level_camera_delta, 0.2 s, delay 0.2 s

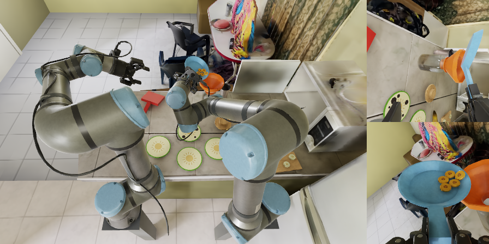R 35 710 760, 20 47 86, 78 45 -43, 25. L -181 693 757, 79 57 22, 55 -82 16, 87. Camera 997, 1 82 57, 100 -1 0

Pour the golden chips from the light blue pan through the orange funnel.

R512494494512500522475 L500500500500500500501
